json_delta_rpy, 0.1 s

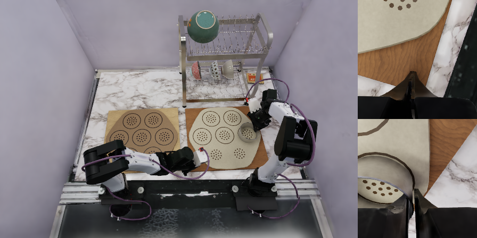R 302 -368 44, 22 6 -97, 47 -88 5, 5. L 112 -38 31, 23 -73 -65, -95 -30 0, 0. Camera -165 40 972, 50 0 -87, -1 -100 0

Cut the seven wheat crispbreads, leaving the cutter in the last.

{"right": {"position": {"x": -7.5, "y": 8.7, "z": 11.8}, "rotation": {"roll": -0.1, "pitch": 0.5, "yaw": -0.1}, "grip": 0.00}}
